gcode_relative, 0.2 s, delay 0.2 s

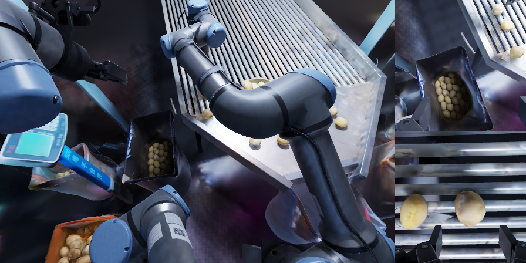R 768 139 98, 0 0 -100, 94 33 0, 60. L 370 306 418, 46 -2 -89, -1 -100 2, 88. Camera 67 -1 755, 47 14 -87, 16 -98 -7

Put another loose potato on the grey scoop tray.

T1 G91 G1 X0.9 Y0.2 Z-11.9 A0.0 B0.0 C1.8 S59.7
